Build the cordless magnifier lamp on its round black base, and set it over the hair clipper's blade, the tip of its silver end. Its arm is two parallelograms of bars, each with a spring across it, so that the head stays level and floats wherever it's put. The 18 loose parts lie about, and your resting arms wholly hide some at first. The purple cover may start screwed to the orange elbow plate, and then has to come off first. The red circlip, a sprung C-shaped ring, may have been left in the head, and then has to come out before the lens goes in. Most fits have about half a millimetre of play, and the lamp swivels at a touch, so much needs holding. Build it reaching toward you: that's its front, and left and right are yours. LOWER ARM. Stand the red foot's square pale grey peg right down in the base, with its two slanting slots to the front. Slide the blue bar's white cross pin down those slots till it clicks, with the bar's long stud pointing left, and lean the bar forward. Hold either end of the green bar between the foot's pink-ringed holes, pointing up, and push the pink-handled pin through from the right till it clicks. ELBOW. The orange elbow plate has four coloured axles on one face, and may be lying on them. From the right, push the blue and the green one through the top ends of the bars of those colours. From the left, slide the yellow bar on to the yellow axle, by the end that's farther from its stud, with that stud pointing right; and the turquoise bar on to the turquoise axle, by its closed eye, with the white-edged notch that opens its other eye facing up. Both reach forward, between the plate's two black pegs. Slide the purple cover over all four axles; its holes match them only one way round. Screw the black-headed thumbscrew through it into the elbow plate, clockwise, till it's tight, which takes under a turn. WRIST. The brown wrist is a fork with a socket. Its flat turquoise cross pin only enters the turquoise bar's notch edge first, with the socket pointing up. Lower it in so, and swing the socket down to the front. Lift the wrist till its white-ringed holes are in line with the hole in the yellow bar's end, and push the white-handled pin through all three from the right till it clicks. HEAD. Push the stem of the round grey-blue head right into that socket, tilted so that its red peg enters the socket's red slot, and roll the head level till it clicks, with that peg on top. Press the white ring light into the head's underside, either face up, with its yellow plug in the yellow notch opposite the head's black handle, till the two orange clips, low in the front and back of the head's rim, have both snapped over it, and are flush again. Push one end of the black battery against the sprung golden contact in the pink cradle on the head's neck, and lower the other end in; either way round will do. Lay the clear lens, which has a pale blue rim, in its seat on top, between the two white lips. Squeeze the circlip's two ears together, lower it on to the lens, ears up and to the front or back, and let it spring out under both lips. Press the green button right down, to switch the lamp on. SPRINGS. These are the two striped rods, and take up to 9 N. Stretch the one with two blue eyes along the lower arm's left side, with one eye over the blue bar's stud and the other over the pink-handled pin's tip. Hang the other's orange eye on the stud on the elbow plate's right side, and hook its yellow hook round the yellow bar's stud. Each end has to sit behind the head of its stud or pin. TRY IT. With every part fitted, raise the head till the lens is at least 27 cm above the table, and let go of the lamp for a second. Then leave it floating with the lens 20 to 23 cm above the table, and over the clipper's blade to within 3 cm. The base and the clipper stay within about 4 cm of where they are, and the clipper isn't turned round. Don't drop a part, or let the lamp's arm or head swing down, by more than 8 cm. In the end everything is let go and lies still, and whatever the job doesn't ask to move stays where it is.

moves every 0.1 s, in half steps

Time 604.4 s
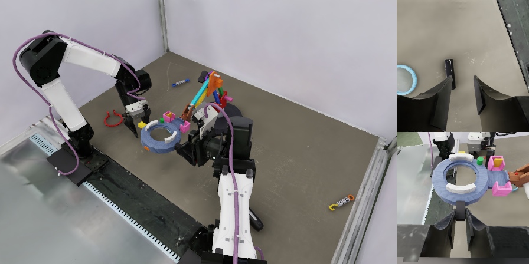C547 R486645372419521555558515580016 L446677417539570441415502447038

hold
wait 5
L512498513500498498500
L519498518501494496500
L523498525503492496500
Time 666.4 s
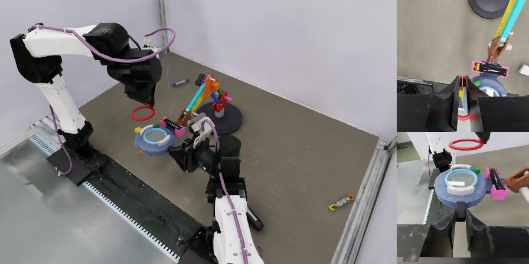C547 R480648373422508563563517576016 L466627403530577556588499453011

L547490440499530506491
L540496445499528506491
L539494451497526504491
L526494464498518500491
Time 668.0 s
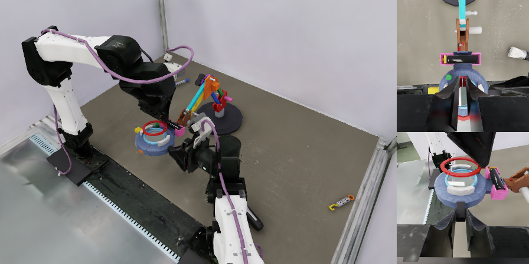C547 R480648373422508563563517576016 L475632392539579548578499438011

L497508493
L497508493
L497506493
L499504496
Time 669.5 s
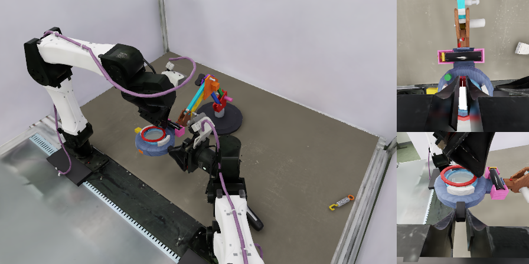C547 R480648373422508563563517576016 L474637391536580548577503436010

L507486506502496490491
L505486507502496490491
L503486507502496492491
L503488507502496492491
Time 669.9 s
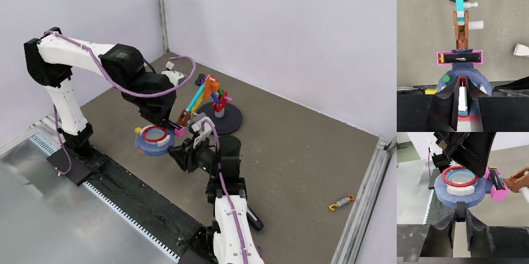C547 R480648373422508563563517576016 L475637391538579549577502437011

L499488504501498494491
L499490504
L500494502
hold
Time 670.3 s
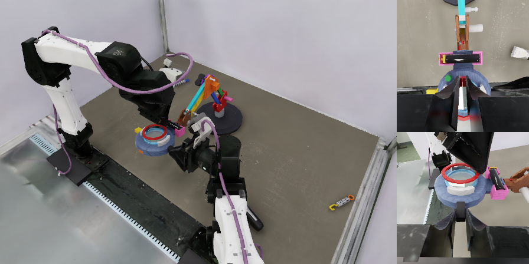C547 R480648373422508563563517576016 L475635391539578549578500437011

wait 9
L500506498
L500508500
L498514498500500500491
L498518498
L498516498
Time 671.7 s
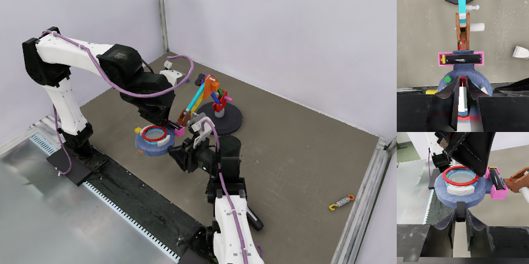C547 R480648373423508563563517576016 L475637391539578550578501437011

L500510498
L498506498
L498506498
L498504498
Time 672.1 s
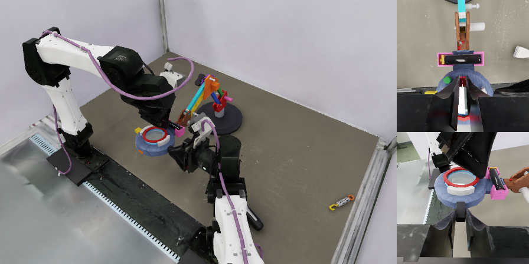C547 R480648373423508563563517576016 L475638391539578549578501437011

L498504498
L498504498
L498504498
L498504498
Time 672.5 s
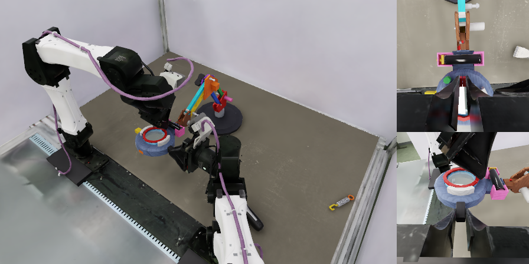C547 R480648373423508563563517576016 L475638391539578549578501437011

L498504498
hold
hold
hold
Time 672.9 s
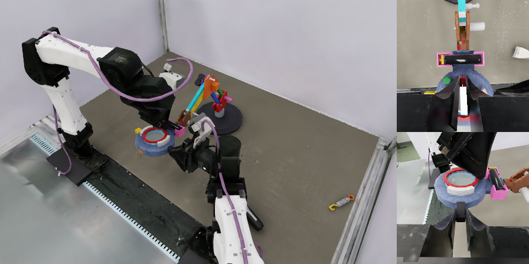C547 R480648373423508563563517576016 L475639391540577550578500437011

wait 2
L499502496500498500491
L499502496
L499504496498498498491
L498504498
L498504500
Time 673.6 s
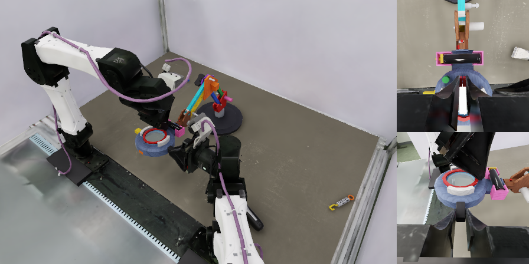C547 R480648373422508563563517576016 L475639391540577550579499438011

hold
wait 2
L498504500
L496506499
L496506499499500504514
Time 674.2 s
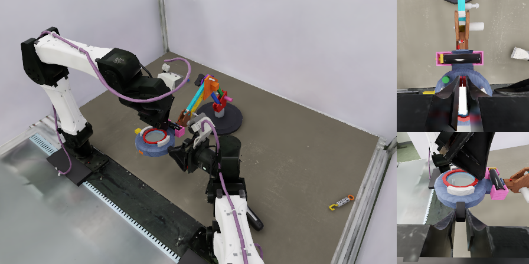C547 R480648372422508563563517576016 L475639391541577550579498438011

L496504499499500504505
L496504499
L498504500499500504495
L498504500
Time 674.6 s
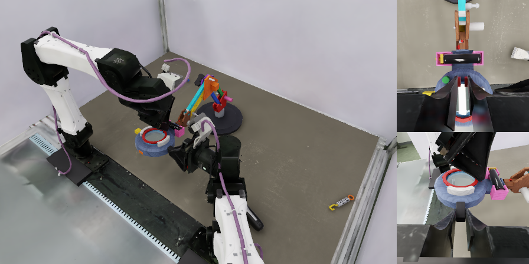C547 R480648372422508563563517576016 L475639391541577550579498438017

L496504499
L496504499
L498504500499502504504
L496504499
L498504500
L498502500
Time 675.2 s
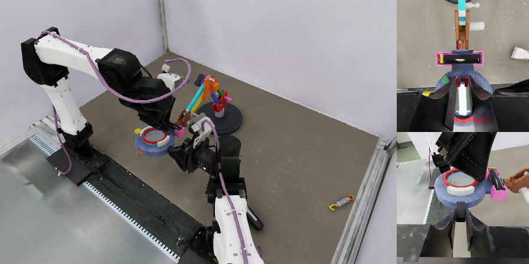C547 R480648372422508562563517576016 L474639391540577550579499438020

hold
hold
L498500500500500502506
L498500500500500502506
hold
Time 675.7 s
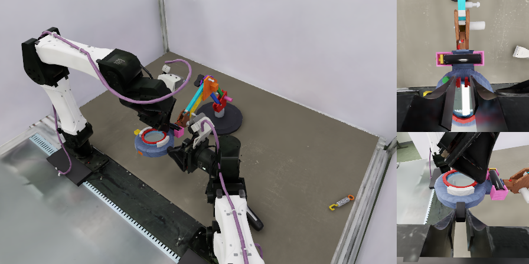C547 R480648372422508562562517576016 L474640391539578549579499438025

hold
L502496500
L502496500
L502496500500500498507
L502496500500500498507
L502496498500500498505
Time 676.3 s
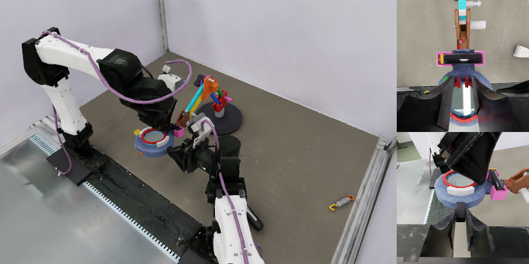C547 R480648372422508562562517576016 L474640391539578549579500438032

L502496498
L504496499
L504496499
L506494501501500496510
L505490505501500494510
L505492505501500494508
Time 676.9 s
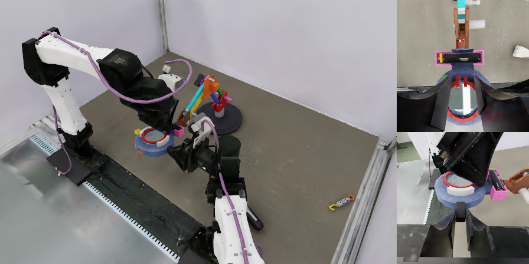C547 R480648373422507563563517576016 L474640390539578549579499438041

L503492505
L503492505
L503492507
L503492507
L503492507
L503492507
L503492505
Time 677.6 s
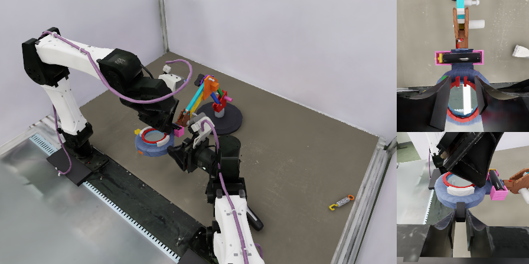C547 R480648373422507563563517576016 L474640390539578549578499438042

L503492505
L503494507
L503494507
L501496504
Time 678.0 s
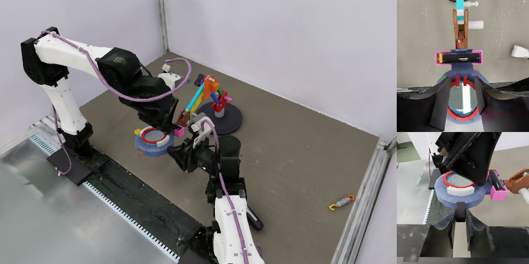C547 R480648373422507563563517576016 L474639390541578548578498438042

L501500504
L502504502
L500504502
L500506502
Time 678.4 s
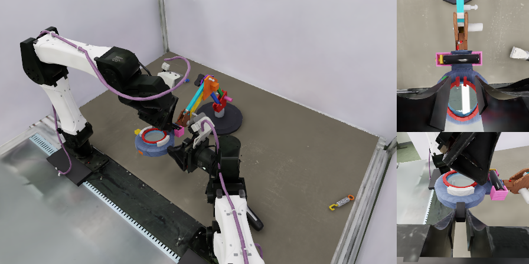C547 R480648373422507563563517576016 L475638391541577549578497438042

L498506502
L498506502
L500504500
hold
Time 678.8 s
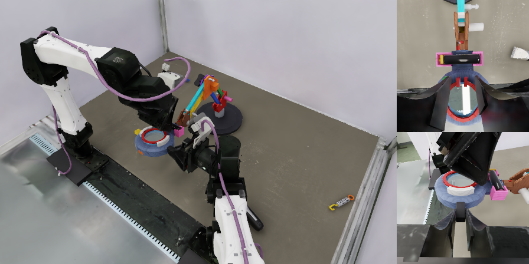C547 R480648373422507563563517576016 L475638391541577549578498438042

hold
R500502500502500502490 L502480502
R502502498503500505490 L501458506
R502504498505502505490 L491434492498500502500
R502504498507502507490 L478420475493502503500
R502504500505502505490 L471440472494504509500
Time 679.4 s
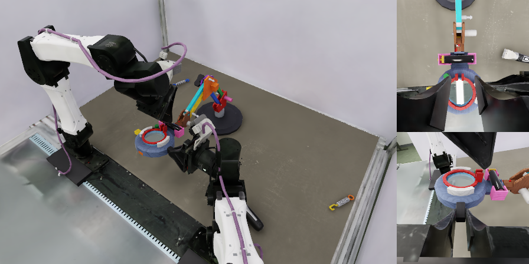C547 R480649372422505563563517576016 L475628390544576548578493438042

R502504500505502507490 L450472455493504515460
R504498503507504506490 L438496443490504518460
R504500503507504506490 L435508436486502520471
R504498503507502506490 L450506447487500516500
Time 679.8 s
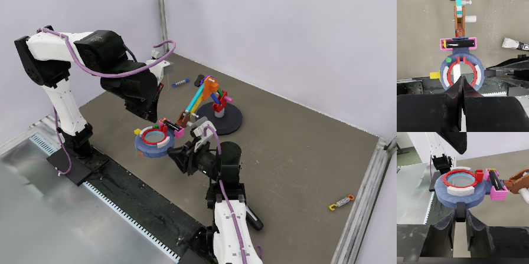C547 R480649372422502563563517576016 L469625384543578545577495436000

R504498503505502503490 L463516462487498512500
R503498505505502503490 L471526470490498510500
L475534471490498510500
L475534472490500510500
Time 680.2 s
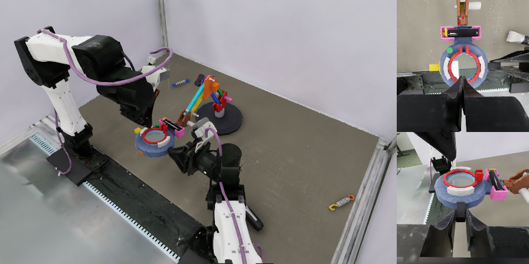C547 R480649372423500563563517576016 L466628382539581545578497437000

L481526472489500506500
L485518473489500502500
L485516473487500502500
L485514474487500502500
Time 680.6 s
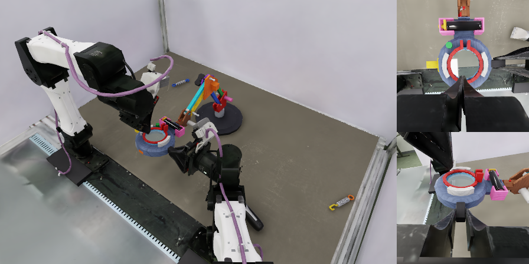C547 R480649372423499564563517576016 L465632380537581544578498438000

L484514476487500502500
L486508477489502502500
L488504479490502500500
L490500480490502500500
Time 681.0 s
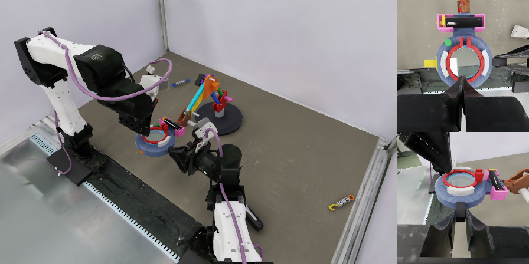C547 R480649372423499564563517576016 L464633379538582544578497438000

L489500483491502502500
L489498483491502502500
L489498483491502502500
L491498486493502503500
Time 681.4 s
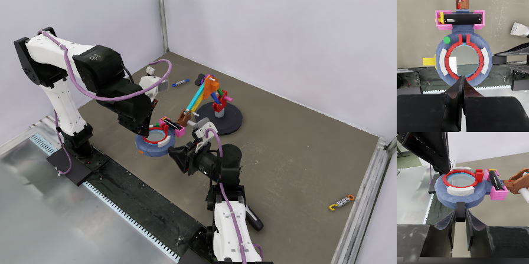C547 R480649372423499564563517576016 L464634378538583542578496437000

L494498491
L495498495
hold
hold
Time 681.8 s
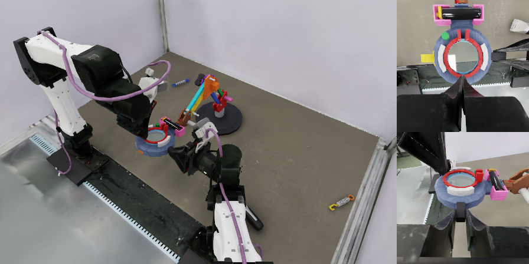C547 R480649372423499564563517576016 L463634377537584540578495437000

L500496502
L499496504
L499496504
L502496502
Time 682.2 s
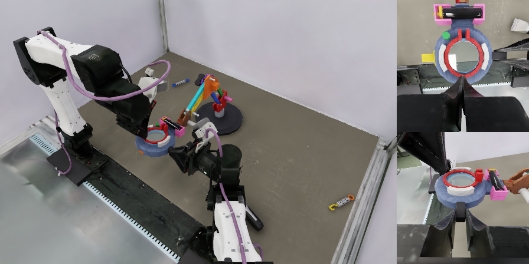C547 R480649372423499564563516576016 L463633377537584540578496437000

hold
hold
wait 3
L502506500507500506500
L504510501512502513500
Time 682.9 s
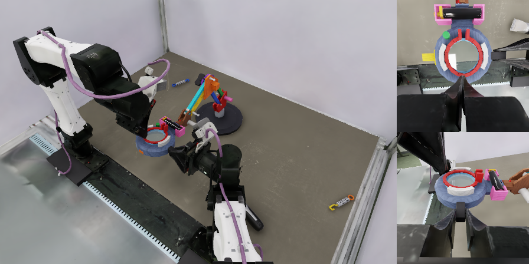C547 R480649373423499564563516576016 L463633377537584540578496437000

L506514499512502513500
L507524497510502510500
L502524500509502508500
L502520500505502503500
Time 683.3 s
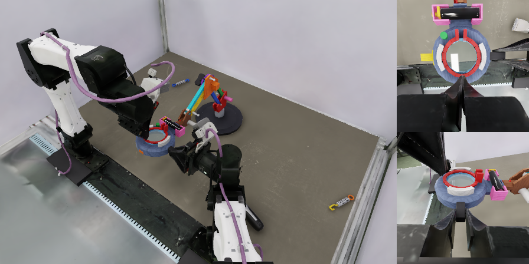C547 R480649373423499564563516576016 L464633376535584541578499437000

L500522502507502506500
L498524502507502506500
L498522502505500505500
L498522502505502505500
L500520500505502505500
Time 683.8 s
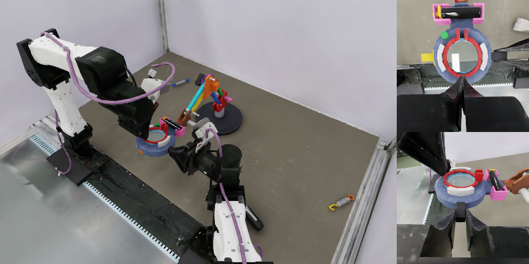C547 R480649373423499564563516576016 L464634377534584542578500437000

L500520500505502505500
L500518500505502503500
L502516498
L504512499
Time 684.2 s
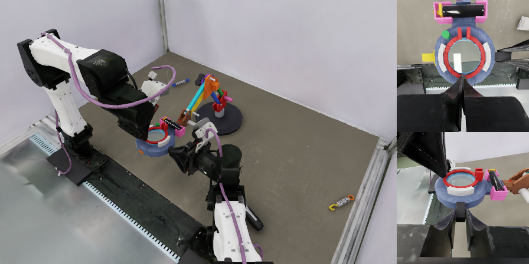C547 R480649373423499564563516576016 L463636377533584543578502437000

L505506497
L504504499
L504502501
hold
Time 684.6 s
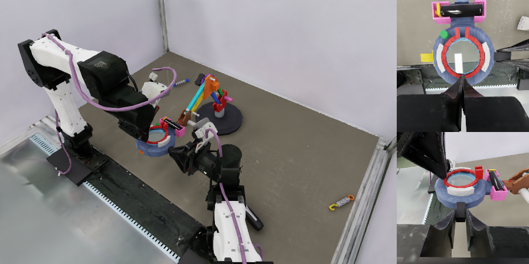C547 R480649373423499564563516576016 L463636376533584543577502437000

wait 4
L499494504
L500484508
L503478513502498500538
L509474518504498499538
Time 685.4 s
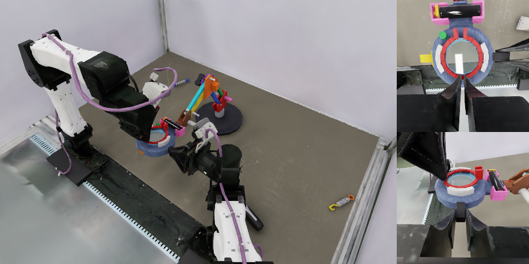C547 R480649373423499564563516576016 L464636376534584543577502436021

L522472533507498493532
L529474547511498488500
L537478559513498484500
L539480559514498482500
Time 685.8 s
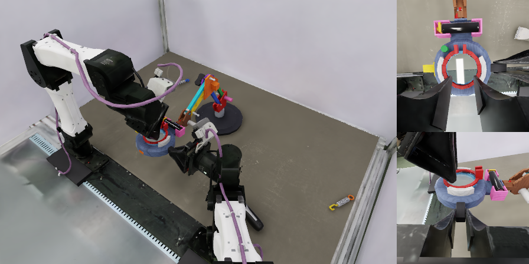C547 R480649373423499564563516576016 L469636382535580549577505437038

L530482545511500484500
L527478540509500484500
L523476535508500483500
L521476537506500483500
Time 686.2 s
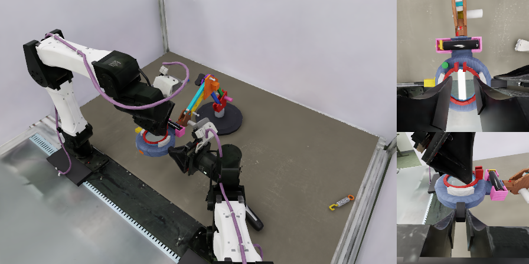C547 R480649373423499564563516576016 L472637385538576553577506436038

L516476532503500484500
L514476529503498486500
L513478525503498486500
L510482522503498486500
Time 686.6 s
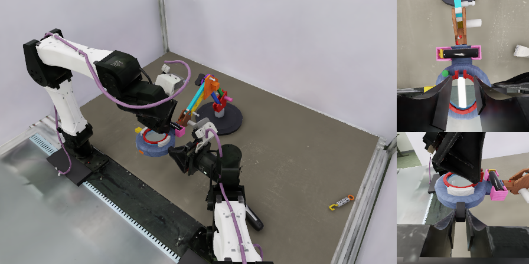C547 R480649373423499564563516576016 L474637388540574554577505436038

L505488515500498488500
L502488511500500490500
L500488508498500489500
L500486508498498491500
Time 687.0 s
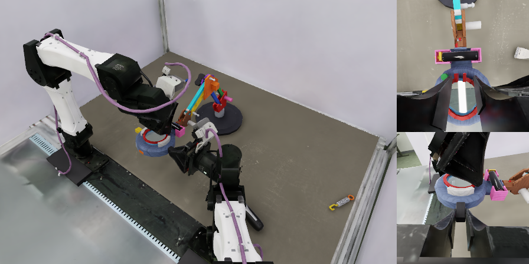C547 R480649373423499564563516576016 L475638389542572555576505436038

L498484510498498491500
L498482510497498493500
L498482510497498493500
L496482509497498493500
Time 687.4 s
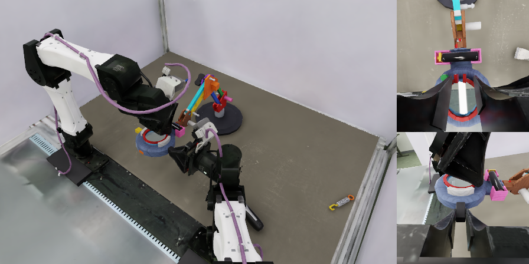C547 R480649373423499564563516576016 L475639389542572555576505436038

L496480509495498493500
L496482507497498493500
L499484504497498495500
L500492502
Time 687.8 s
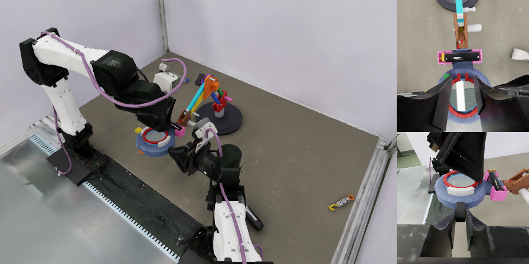C547 R480649373423499564563516576016 L474636389544571555577502436038

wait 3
L502502502498498502500
L501506506495498505500
L503508507491498506500
L502510502488498508500
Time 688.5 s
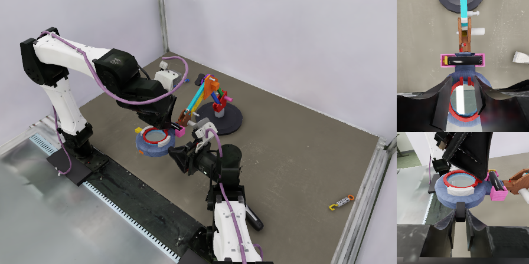C547 R480649373423499564563516576016 L474637392542572555578502438038

L501512494486502509500
L502514488486502509500
L503512486488504508462
L503510486491504506462
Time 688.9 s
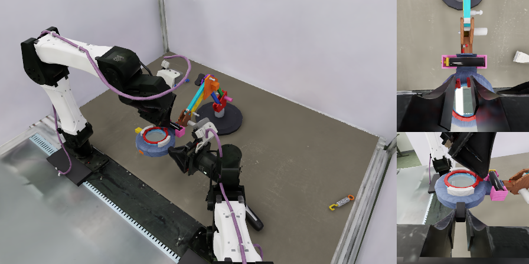C547 R480649373423499564563516576016 L475637393540575553579501439019

L503510486493504507475
L501510486493504507491
L501510486494504507491
L500510488495504505491
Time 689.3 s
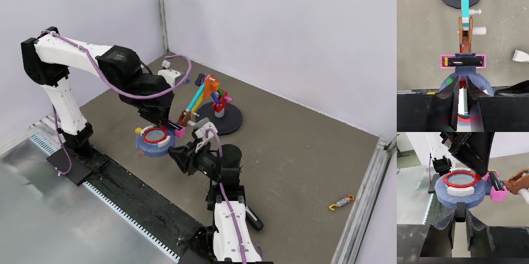C547 R480649373423499564563516576016 L475637392540576552579500438011

L500510488495502505491
L500510492
L499508494
L499506496
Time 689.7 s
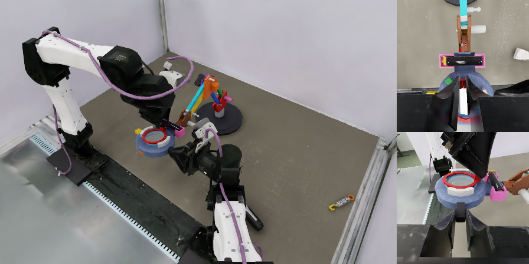C547 R480649372423499564563516576016 L475638392539577551578501438011

L500504498
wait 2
L501500496502502498491
L501498494507504495491
L503496495509504494491
L503494495512504490491
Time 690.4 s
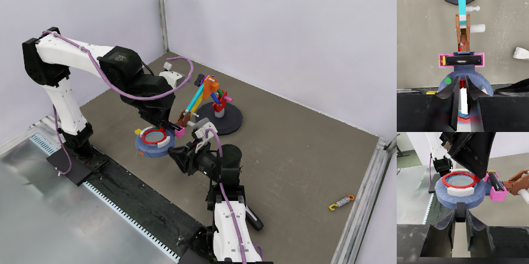C547 R480649372423499563563516576016 L475638391539577551578501437011

L505496497512502490491
L504498499510502492491
L504496501507500493491
L504496501506500493491
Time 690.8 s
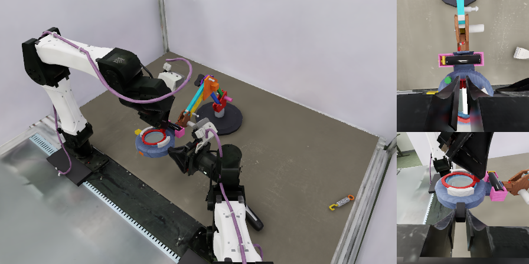C547 R480649372423499563563516576016 L475638391540575552577502436011

L504496501506500493491
L504496501506500493491
L504498503503498495491
L504498503
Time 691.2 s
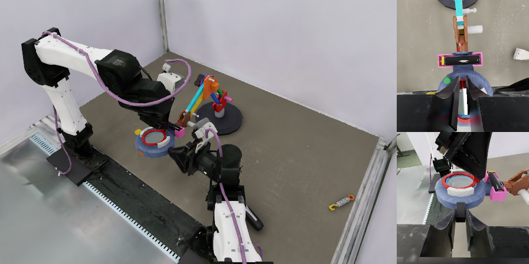C547 R480649372423499563563516576016 L475638391542573553577503436011

hold
hold
hold
hold
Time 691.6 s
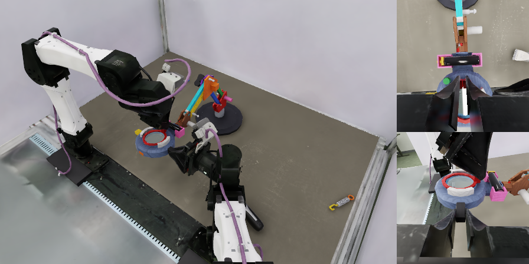C547 R480649372423499563563516576016 L475638391542573554577502436011

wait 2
L499498504
L499498506
L499500506
L499500506
L499500506
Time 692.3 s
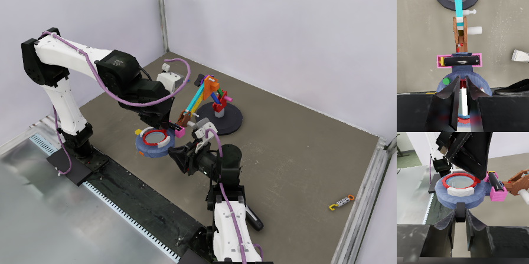C547 R480649372423499564563516576016 L475638391543573554577501437011

L499500506
L499500504
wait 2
L498500502500502502514
L498500502500502502507
L498500502500502502505
